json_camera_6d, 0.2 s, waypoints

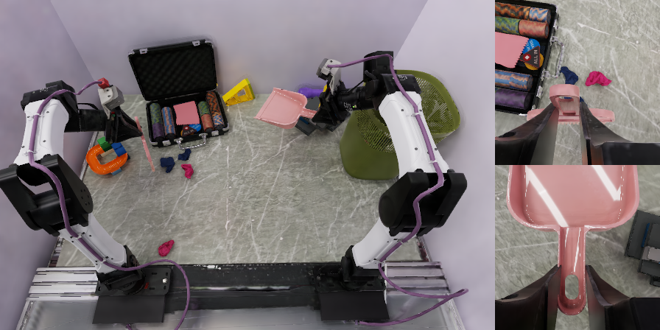R 198 -144 784, -72 -3 70, 47 -76 45, 26. L -316 -104 789, 81 -10 57, 42 78 -46, 22. Camera 858, 2 -52 -86
{"right": {"position": [0.198, -0.144, 0.784], "rotation": [-0.513, -0.654, -0.556, 0.474, -0.756, 0.452], "gripper": 0.026}, "left": {"position": [-0.316, -0.104, 0.789], "rotation": [0.400, -0.616, -0.679, 0.422, 0.781, -0.460], "gripper": 0.022}}

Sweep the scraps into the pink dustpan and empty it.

{"right": {"position": [0.161, -0.130, 0.817], "rotation": [-0.520, -0.568, -0.638, 0.289, -0.820, 0.494], "gripper": 0.000}, "left": {"position": [-0.316, -0.106, 0.787], "rotation": [0.401, -0.614, -0.680, 0.416, 0.783, -0.461], "gripper": 0.000}}
